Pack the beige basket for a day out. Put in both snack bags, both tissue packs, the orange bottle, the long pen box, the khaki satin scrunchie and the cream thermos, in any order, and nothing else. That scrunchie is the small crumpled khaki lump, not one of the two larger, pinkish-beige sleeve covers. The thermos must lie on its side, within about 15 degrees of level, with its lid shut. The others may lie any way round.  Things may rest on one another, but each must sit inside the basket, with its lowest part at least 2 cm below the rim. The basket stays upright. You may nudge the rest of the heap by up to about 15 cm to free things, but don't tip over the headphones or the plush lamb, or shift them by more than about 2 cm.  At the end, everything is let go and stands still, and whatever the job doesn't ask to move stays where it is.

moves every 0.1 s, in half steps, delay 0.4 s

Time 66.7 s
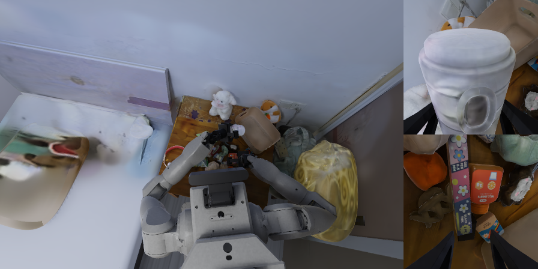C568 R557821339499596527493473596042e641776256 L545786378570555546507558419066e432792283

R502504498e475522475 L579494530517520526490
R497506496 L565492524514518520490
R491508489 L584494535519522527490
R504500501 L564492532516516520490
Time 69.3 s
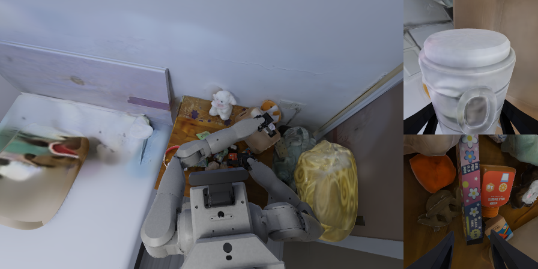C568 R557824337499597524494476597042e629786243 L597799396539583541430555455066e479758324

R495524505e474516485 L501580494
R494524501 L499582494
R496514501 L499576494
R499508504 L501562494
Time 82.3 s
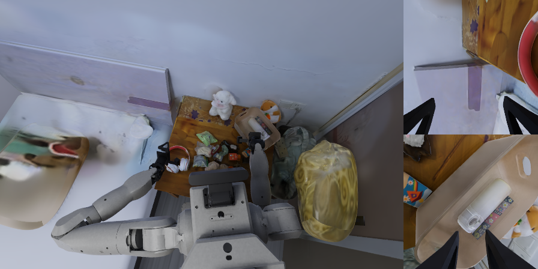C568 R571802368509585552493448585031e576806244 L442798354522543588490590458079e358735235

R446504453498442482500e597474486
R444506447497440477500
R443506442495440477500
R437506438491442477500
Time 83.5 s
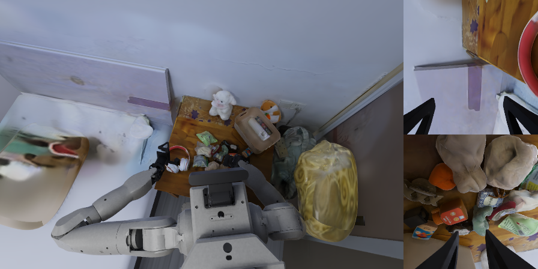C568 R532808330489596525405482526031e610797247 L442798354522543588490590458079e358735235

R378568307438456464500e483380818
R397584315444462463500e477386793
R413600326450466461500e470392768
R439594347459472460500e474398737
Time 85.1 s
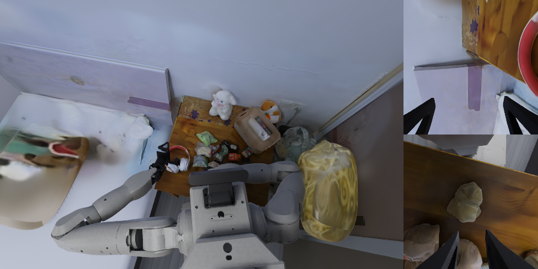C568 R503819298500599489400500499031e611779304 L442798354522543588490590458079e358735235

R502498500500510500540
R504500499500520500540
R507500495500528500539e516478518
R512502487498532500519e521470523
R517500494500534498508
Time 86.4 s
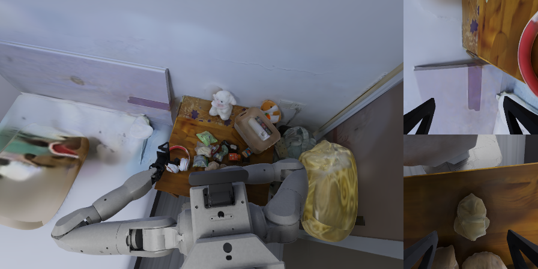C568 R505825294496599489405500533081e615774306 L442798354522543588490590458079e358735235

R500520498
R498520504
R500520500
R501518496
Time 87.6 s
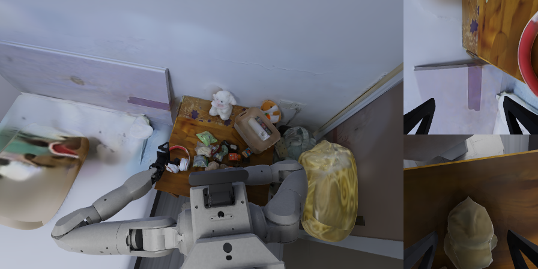C568 R506839296497600491406500534081e615776305 L442798354522543588490590458079e358735235

hold
hold
hold
R500500500500500500494
R500500500500500500494
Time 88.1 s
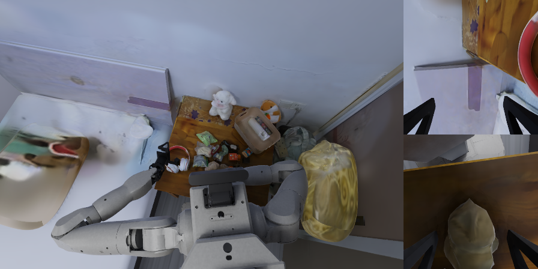C568 R506839295497600491406500534081e615776304 L442798354522543588490590458079e358735235

R500500500500500500489
R500500500500500500489
R500500500500500500489
R500500500500500500489
R500500500500500500489
R500500500500500500489
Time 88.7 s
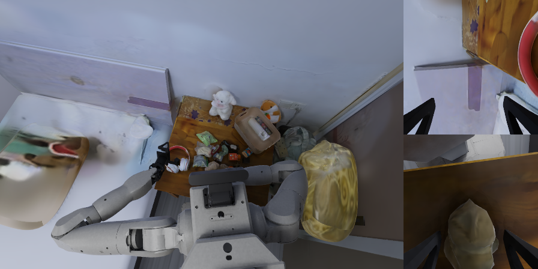C568 R506839295497600491406500534070e615776304 L442798354522543588490590458079e358735235

R500500500500500500489
R500500500500500500489
R500500500500500500494
R500500500500500500494
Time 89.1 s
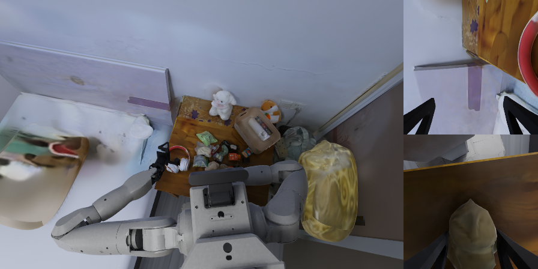C568 R506839295497600491406500534053e615776304 L442798354522543588490590458079e358735235

R502470502500500500494
R501440506500500500505
R506398515
R510372532502504502500
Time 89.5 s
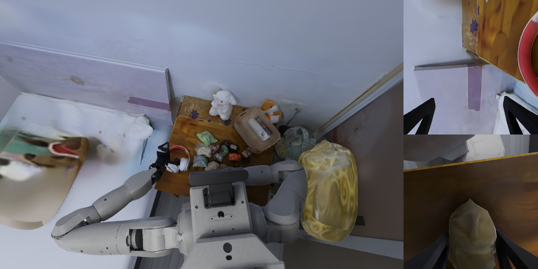C568 R506839295497600491406500534052e615775305 L442798354522543588490590458079e358735235

R532370548504510501500
R551378559504514499500e550410551
R579408577504522497500e578394534
R597420595506528497500e599386515
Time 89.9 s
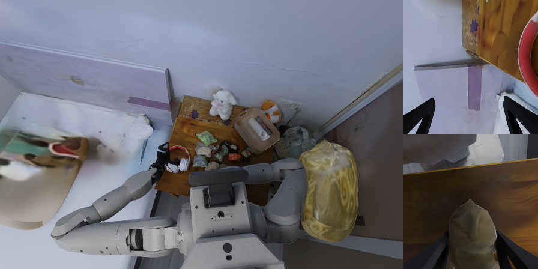C568 R506823296497599489406501534052e617771308 L442798354522543588490590458079e358735235

R616444618509534495500e615390480
R628466621509538495500e616400458
R634484620507538495500e610410442
R642494621505538495500e601418432
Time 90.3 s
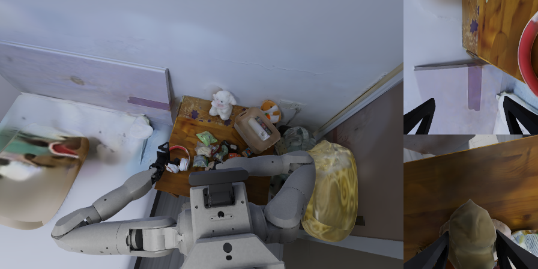C568 R516805307496599491410501543052e626758313 L442798354522543588490590458079e358735235

R645500625505538495500e591424431
R647500630505538495500e579430433
R644504621505534495500e562442441
R633506612505528495500
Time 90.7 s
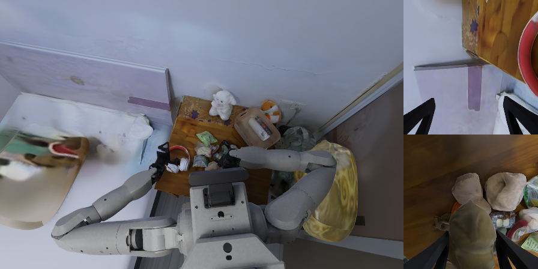C568 R532802323497600494418500558052e641745308 L442798354522543588490590458079e358735235

R617508598502522496500
R607510594502520498500
R603510590502518498500
R601510590502518498500
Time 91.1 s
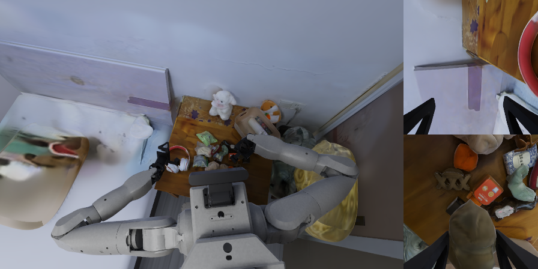C568 R562803349499600499435501576052e654734297 L442798354522543588490590458079e358735235

R578504568502514498500
R556502550502510498500
R523498523
R507496511
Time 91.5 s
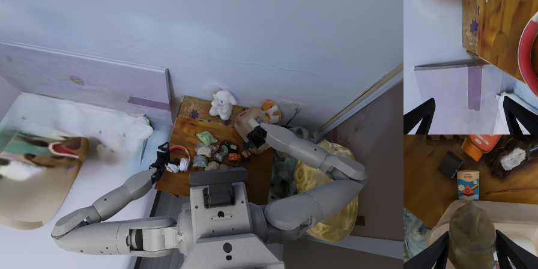C568 R580806365500600499443501582052e658730293 L442798354522543588490590458079e358735235

R499494504
R498492504
R498494504
R498494504
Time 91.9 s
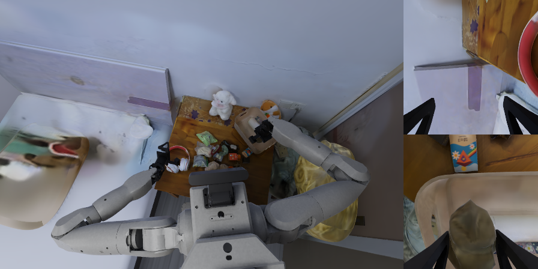C568 R589807371502600500447501585052e658729293 L442798354522543588490590458079e358735235

R500494502
hold
hold
hold
hold
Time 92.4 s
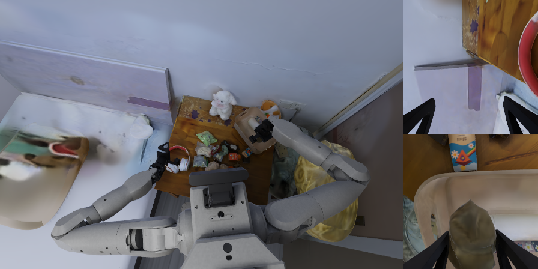C568 R588806372501600500448501585052e658728293 L442798354522543588490590458079e358735235

R500526500
R498554498
R501576496
R501588490
R501574492
R501562496
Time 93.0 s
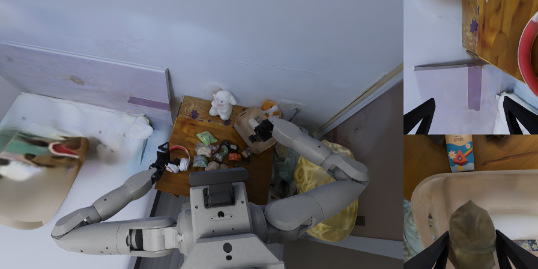C568 R588808373500600502448498585052e658730293 L442798354522543588490590458079e358735235

R500554498
R502550496
R501536492
R501530494
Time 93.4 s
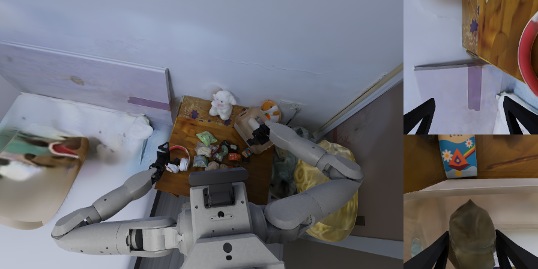C568 R588821372500600500447500585052e656734294 L442798354522543588490590458079e358735235

R502528498
R502526498
R502524496
R503522494
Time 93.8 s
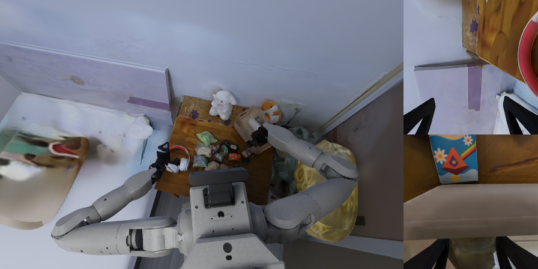C568 R588829372500600500447500585052e654737295 L442798354522543588490590458079e358735235

R502522496
R502522496e495518495
R502522496e495518495
R503520492
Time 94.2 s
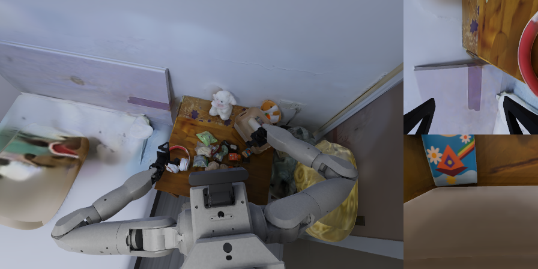C568 R588832372500600501447499585052e654738295 L442798354522543588490590458079e358735235

R503514490
R503506494
R502504496
R502506496
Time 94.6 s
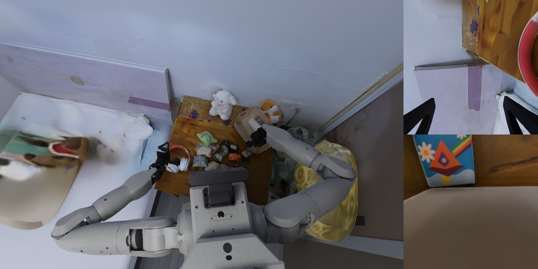C568 R588835372500600501447499585052e653740295 L442798354522543588490590458079e358735235

R502506496
R502504496
hold
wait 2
R500500500500500500514
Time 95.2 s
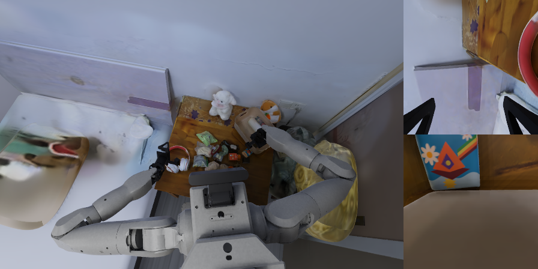C568 R588836372500600500447500585052e653740295 L442798354522543588490590458079e358735235

R500500500500500500510
R500500500500500500506
hold
hold
hold
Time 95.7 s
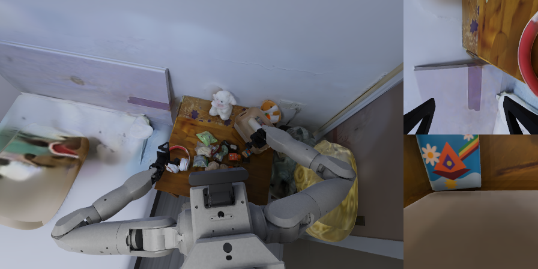C568 R588836372500600500447500585058e653741295 L442798354522543588490590458079e358735235

R500472500
R500444500
R490402499500504502500
R492370503502508502500
R469364490503520506500
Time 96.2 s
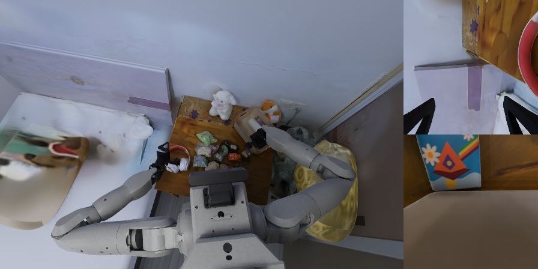C568 R588836371501600500447500585062e653740294 L442798354522543588490590458079e358735235

R449374473501528508500
R416428447496540512500
R396474432496550516500
R385530425496544516500e480558495
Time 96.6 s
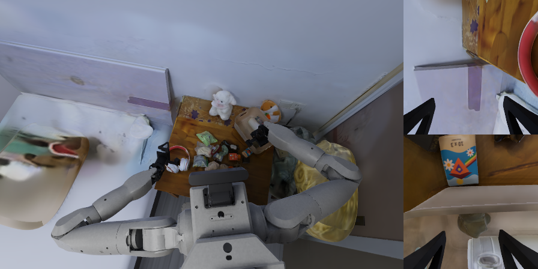C568 R584814370499600500453500588062e656735293 L442798354522543588490590458079e358735235

R390566417492534513500e470580494
R398590427495532511500e463592491
R399600425493530511500e457598488
R416588431493520507500e461584489
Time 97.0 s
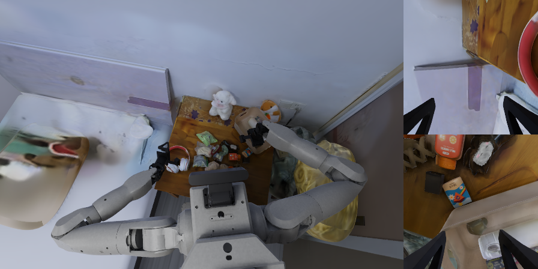C568 R568805360490599500482498598062e656735292 L442798354522543588490590458079e358735235

R436570447493512505500e467566488
R465534471496504503500
R489506493
R505494509
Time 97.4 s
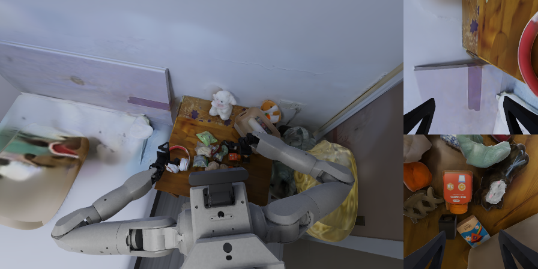C568 R555818353486599503498497600062e652746291 L442798354522543588490590458079e358735235

R505496507
hold
hold
hold
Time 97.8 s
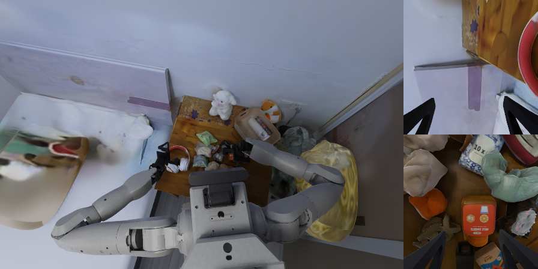C568 R547824346483598500501500600062e648754290 L442798354522543588490590458079e358735235

hold
R494522501500496500500
R486540502500492500500
R484540502500492500500
R480530497
R486524500
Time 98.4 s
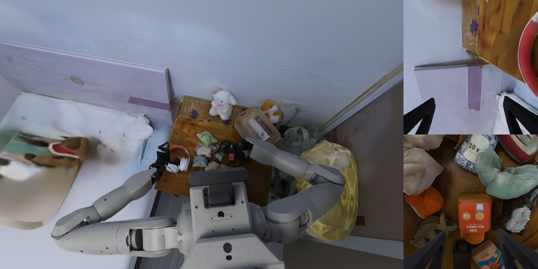C568 R548824347483599501501499600062e647755290 L442798354522543588490590458079e358735235

R492524503
R494522501
R492516499
R492510499
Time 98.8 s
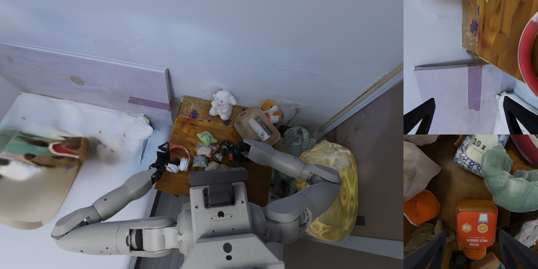C568 R546831347484599500498500600062e645757291 L442798354522543588490590458079e358735235

R494510501
R494512501
R494516501e489518491
R494512499e491518491
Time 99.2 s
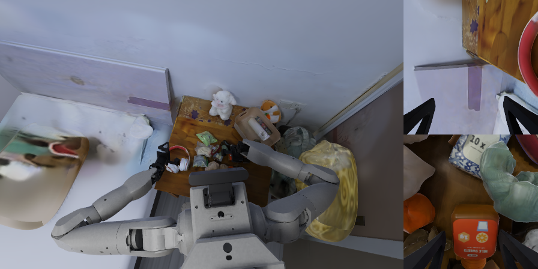C568 R546835347484599500498500600062e644759290 L442798354522543588490590458079e358735235

R493508495
R495504495
R496500499
R496500499
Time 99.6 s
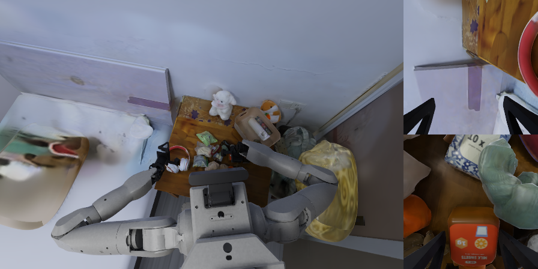C568 R546837348484599501498499600062e643760290 L442798354522543588490590458079e358735235

hold
hold
hold
hold
